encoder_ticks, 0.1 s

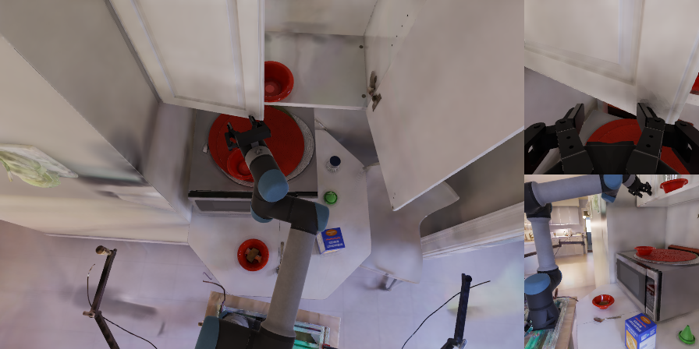R joints -185 -90 82 -147 -55 -15, 636 217 712, 79 50 -35, 53 -85 0, 60. Camera 140 55 1596, 36 7 -93, 19 -98 0
-61,1024,2979,376,1422,1881,60

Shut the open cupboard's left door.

-64,1044,2958,380,1435,1874,60
